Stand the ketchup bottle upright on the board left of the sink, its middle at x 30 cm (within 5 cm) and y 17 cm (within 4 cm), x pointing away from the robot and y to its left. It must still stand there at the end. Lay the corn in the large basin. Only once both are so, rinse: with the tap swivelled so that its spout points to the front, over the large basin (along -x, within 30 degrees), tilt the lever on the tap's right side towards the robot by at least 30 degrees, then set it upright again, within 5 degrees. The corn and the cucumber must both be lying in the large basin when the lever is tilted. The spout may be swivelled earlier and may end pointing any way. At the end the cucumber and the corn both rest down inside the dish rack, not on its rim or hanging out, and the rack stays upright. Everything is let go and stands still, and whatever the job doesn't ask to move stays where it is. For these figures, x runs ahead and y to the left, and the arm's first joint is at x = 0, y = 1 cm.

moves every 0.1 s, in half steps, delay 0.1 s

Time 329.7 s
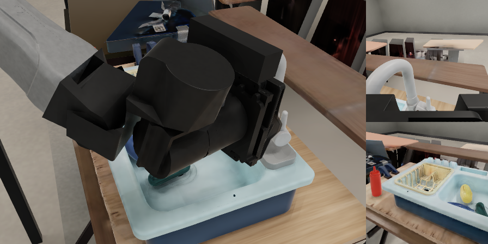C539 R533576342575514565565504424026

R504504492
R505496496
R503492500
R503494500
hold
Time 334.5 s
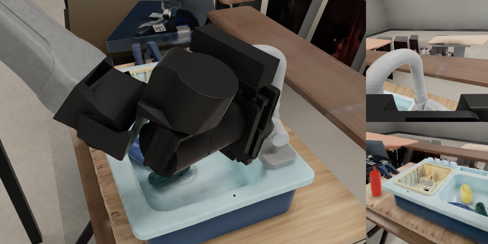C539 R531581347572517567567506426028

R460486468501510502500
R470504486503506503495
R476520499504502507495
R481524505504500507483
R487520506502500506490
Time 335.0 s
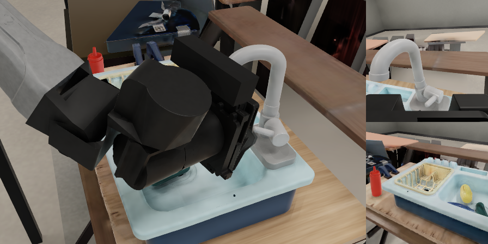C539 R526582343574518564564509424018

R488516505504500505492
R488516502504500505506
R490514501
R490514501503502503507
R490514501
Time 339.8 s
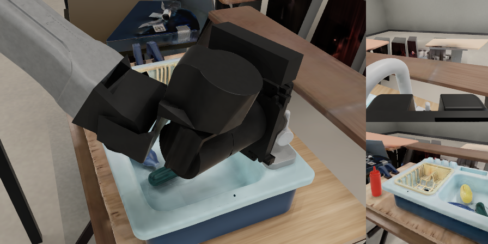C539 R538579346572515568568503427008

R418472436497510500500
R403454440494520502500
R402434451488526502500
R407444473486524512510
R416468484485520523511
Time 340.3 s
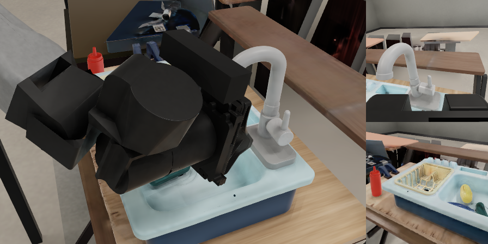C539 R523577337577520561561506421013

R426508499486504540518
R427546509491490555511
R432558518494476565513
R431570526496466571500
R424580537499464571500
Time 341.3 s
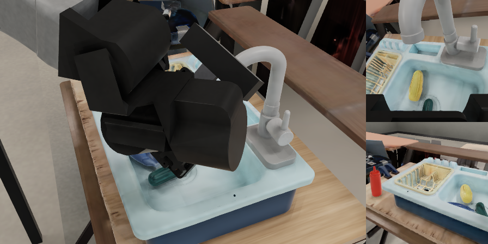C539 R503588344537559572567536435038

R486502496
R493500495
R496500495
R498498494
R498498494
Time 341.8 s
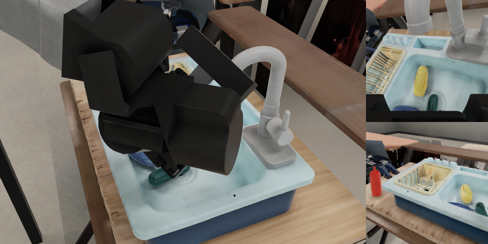C539 R500589345534561572567538437038

R499498496
R499498496
R499496496
R500496497
R502494496
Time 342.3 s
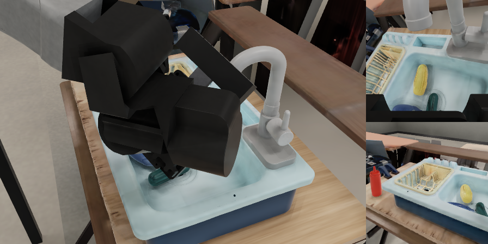C539 R500590345533561572567538436038

R503492497
R503490497
R504490499
R503492497
R502496499
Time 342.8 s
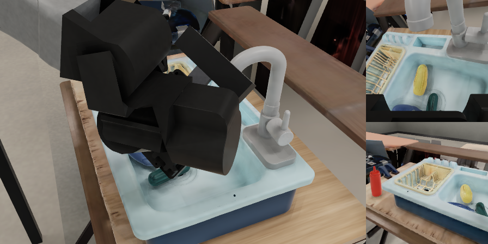C539 R500589345534561572568537436038

hold
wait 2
R501504504496506498500
R501508507492512496500
R500520513481524495500
R508528519472534495500
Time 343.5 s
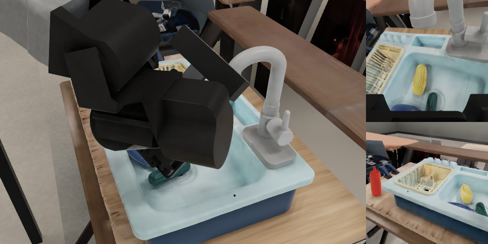C539 R499590345537563569566534433038

R518542521468538493500
R531550516468540490500
R539560504477534491500
R539568496484528493500
R536560493491520495500
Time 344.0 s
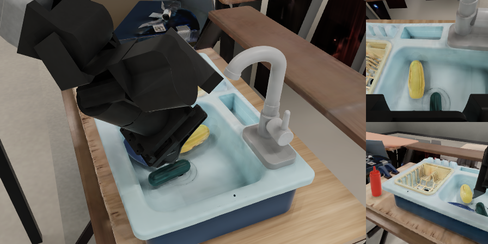C539 R498599351548572550555520419038

R526552497496512495500
R520542499499508498500
R511540504
R505536506502502506500
R499536508504502507500
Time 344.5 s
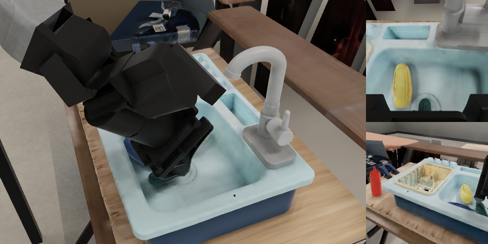C539 R502603349556571543551512415038

R496536508505502509500
R494534508503502510500
R492534509505500512500
R492534509505500512500
R492530506503500510500
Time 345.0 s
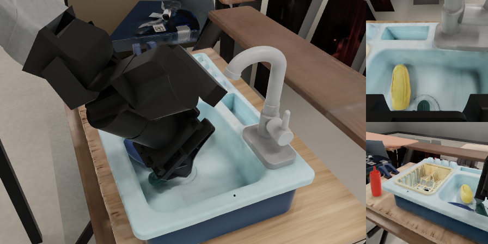C539 R502604349556571543550513414038

R494518505502500506500
R497504503
hold
hold
R497500503501500502490
R496498501501500502490
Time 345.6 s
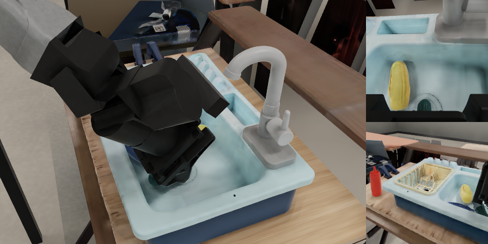C539 R502607350553572544550515415036

R496498501501500502468
R497498500501500502476
R497498500500500500481
R497498500500500500482
R497498500500500500483
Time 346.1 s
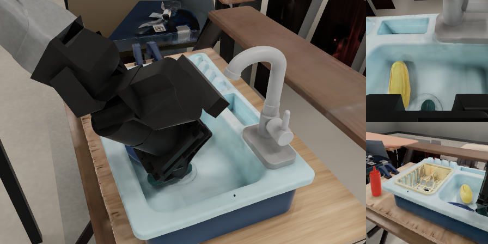C539 R502607350553572544549516414019

R497498500500500500483
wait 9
R499490498
R499484498
R496464495
R499442493
R503414487
R510390481498498491490
R504386489499500490490
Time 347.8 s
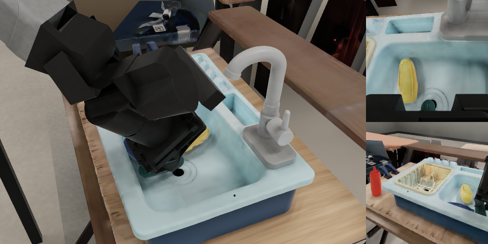C539 R499602351550574545549518415018

R493396501501502494490
R476424540503504497490
R468446571506506501490
R463468606507510502490
R460486624507512505490
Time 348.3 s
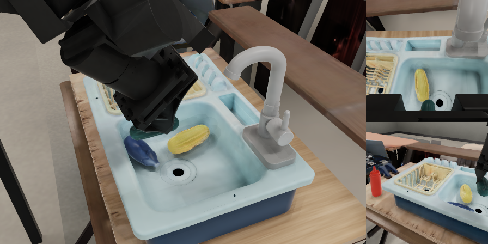C539 R495586356553572544548517414018

R469496628507518502490
R480494623506524498490
R491492614506526495490
R500490607506528492490
R515506587505526491490
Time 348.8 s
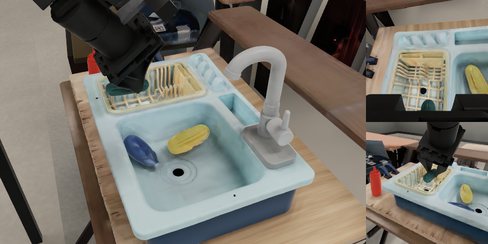C539 R482588384549575545545523414018

R521522569505526491490
R532542544505522491490
R541556531504518489490
R545560520504512489490
R541558518504508489490
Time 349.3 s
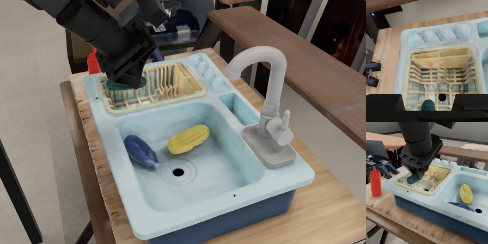C539 R481597395552575541537524410018

R535538517504506489490
R533524517504504486490
R531510516504502486490
R527506514504502489490
R522506510502502493490
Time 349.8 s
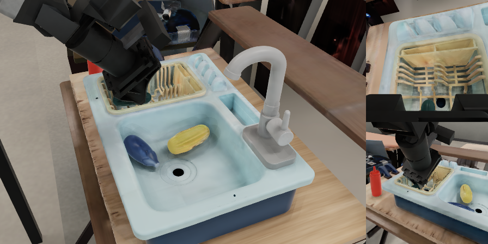C539 R482605397555573540535524409018

R519504510502500493490
R516506507
R516504507
R515506506
R512506505
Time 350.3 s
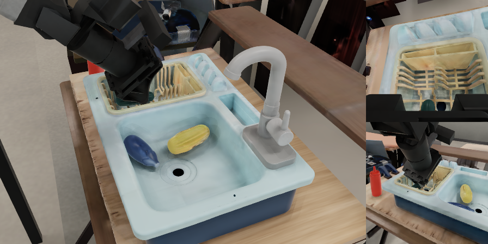C539 R484605397556572541536524410018

R508504504
R501504502
R500504500
R499504498
R499504498
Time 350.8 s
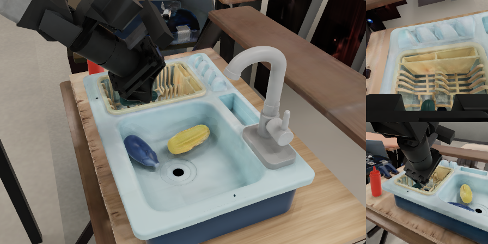C539 R485605398558570542536524410018

R497504500
R499504498497500503514
R499504498497500503514
R499504498498500504513
hold
R500486500
R500488500
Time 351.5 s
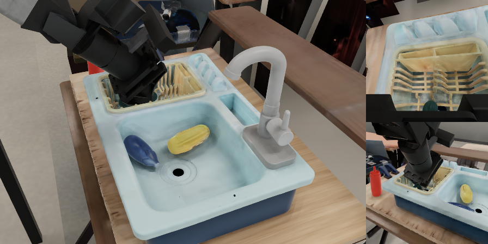C539 R485607398556572540536523409030

R500488500
R503488500
R503488500
R503488500
R503480497
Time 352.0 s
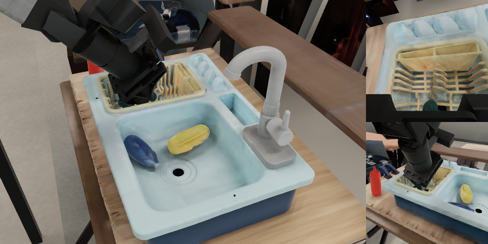C539 R484607398555573540535523409030

R502472496
R501448492
R498430488
R501414476498498494500
R503410463496494495500
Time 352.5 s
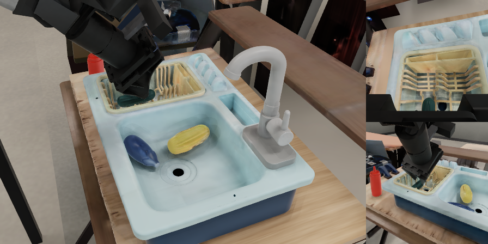C539 R484599397557572540536523409030

R518428441486486496512
R528448424479476497512
R544482406468464496514
R555512397462456495505
R559544402462452498500
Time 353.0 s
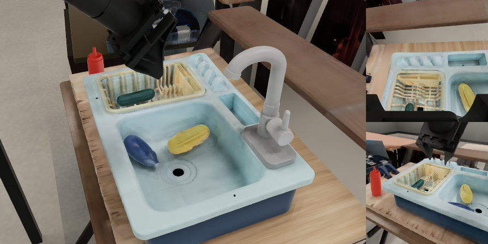C539 R493581383561570537543510410047

R554558408463452500500
R541550434472458497500
R536538452481464495500
R525524477489474496500
R521516488495482497500
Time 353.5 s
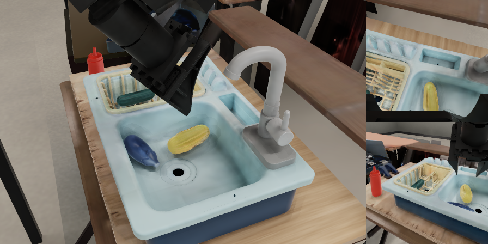C539 R502588366554577534560493421049

R513514497499490498500
R508516501503492500500
R508516501
R507516499
R507516499
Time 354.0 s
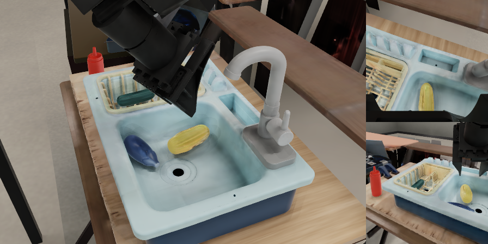C539 R503587365554576535564490424049

R507518499
R508514501
R507508502
R507500502
R507494499
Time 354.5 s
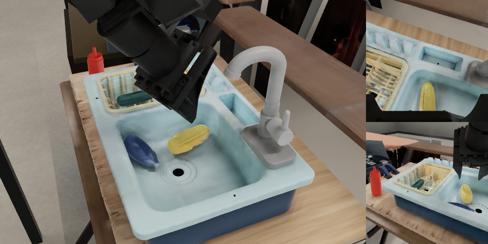C539 R503590365551577537565493425049

R507494499
R507494499
R504496499
R504498499
hold
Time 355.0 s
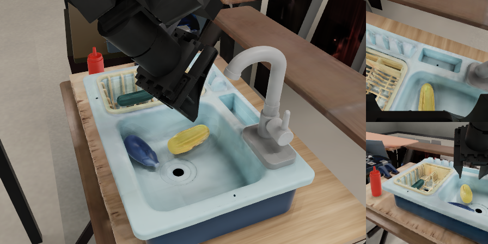C539 R504590365552577538565492425049

hold
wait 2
R500508500
R501516502
R507536505498502501500
R508558506
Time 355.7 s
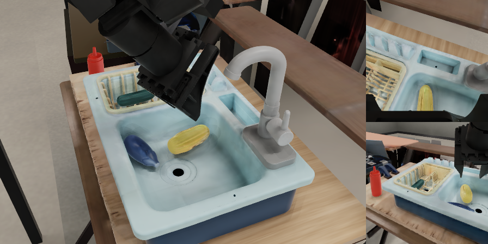C539 R505589365554575538565491425049

R508582509499504506500
R504596507498506507500
R504586507498506507500
R505568509
R506544510
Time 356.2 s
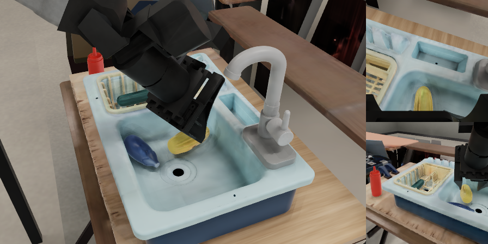C539 R507602365553576537564492424049

R502532509
R495526507
R490524506
R485526507498502507500
R482528507498502507500
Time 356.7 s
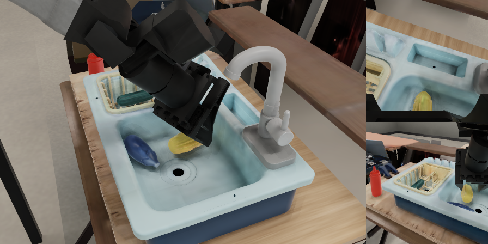C539 R510603365556575537564490424049

R482528507499502508500
R481528505499502508500
R484522506499502508500
R490514503
R496506501
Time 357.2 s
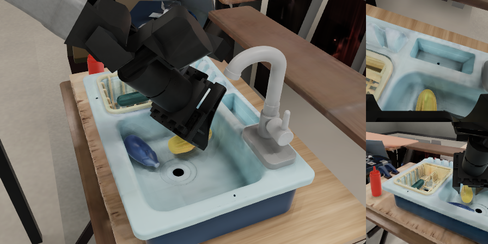C539 R508606366554576536564491424049

hold
hold
hold
R497500500500500500460
R497500500500500500460
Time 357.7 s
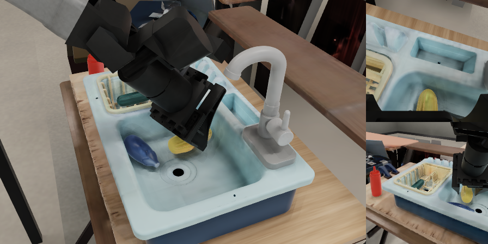C539 R508607366554576536563491423043

R497500500500500500465
R499500498500500500473
R499500498500500500473
R499500498500500500474
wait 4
R497492500
R496482498
R492460496
R488438495
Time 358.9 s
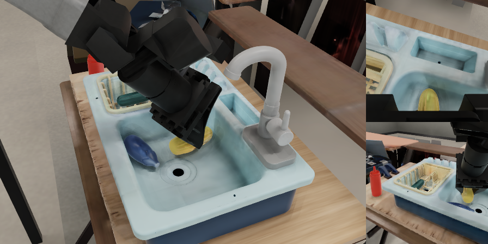C539 R508607366553577536563492423028

R484406493
R489378493
R485370504499506490490
R473378515499512490490
R447414539498526494490
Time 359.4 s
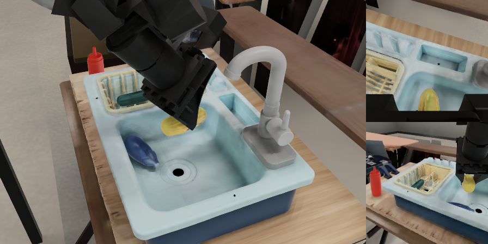C539 R504594366553577535562492422028

R430440566499538498490
R417470588497550500490
R412488589497562500490
R434504568497562497490
R458512546499562493490
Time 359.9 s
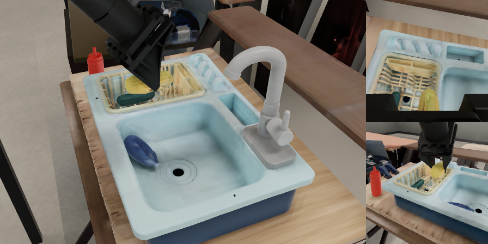C539 R488588383558579522548489413028

R490530516501550489490
R513540500503538487490
R527544495504526486490
R534544500505516488490
R534532503505508488490
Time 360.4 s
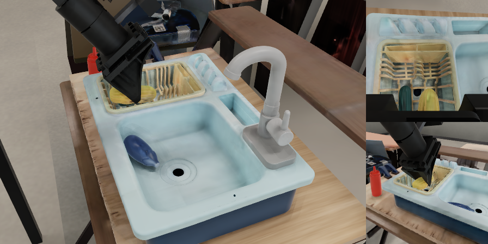C539 R482599387560580506528485405028

R528520505505504488490
R528504505507504486490
R527496504505504488490
R523494502505504491490
R518492500503504495490
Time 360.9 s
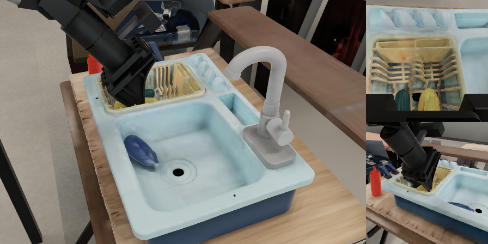C539 R483605387562578506527486405028

R516492500503504495490
R516492500502504496490
R516492500502504496490
R513492500
R511492501
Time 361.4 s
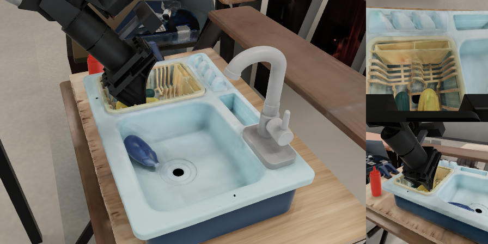C539 R484605387563577506526486404027

R508492501
R507492502
R507494502
R505494503
R503494503
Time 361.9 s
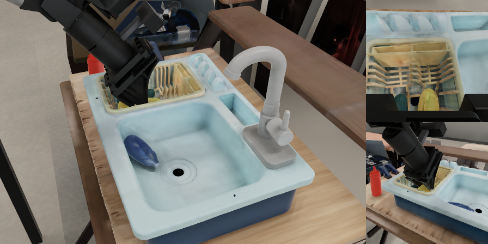C539 R485605387564577505524486404027

R501494502
hold
hold
R500498500502498499514
R498498501502498499513
R498498501502498499513
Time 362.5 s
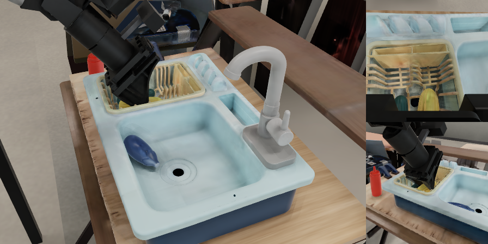C539 R485604387564577505524486404034

hold
hold
hold
hold
hold
